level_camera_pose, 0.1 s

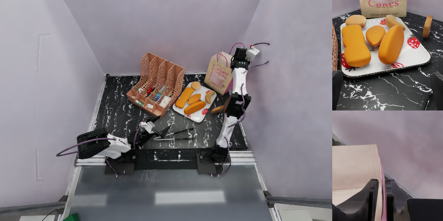R 540 689 759, 73 42 53, 59 0 -81, 5. L -21 759 369, 72 -24 65, 67 1 -74, 88. Camera 951, 0 86 51, 100 1 0
R635672440573542553559500419005 L495690342572476565567501426088

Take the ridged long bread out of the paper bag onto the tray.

R636673438573543553558502419000 L495690342572476565568501426089
